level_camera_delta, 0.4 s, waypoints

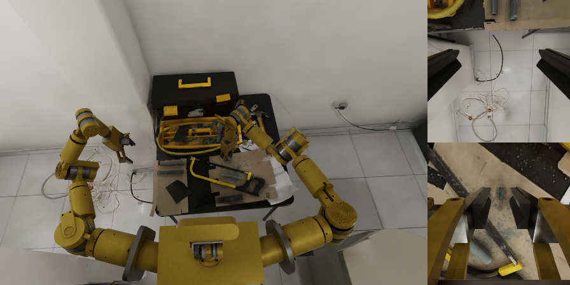R 63 1318 585, 0 100 -1, 76 1 65, 24. L -439 1164 538, 21 98 1, 3 0 -100, 90. Camera 1358, -1 89 46, 100 1 0

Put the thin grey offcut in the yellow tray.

R502518501500500500497 L502502500500500500501
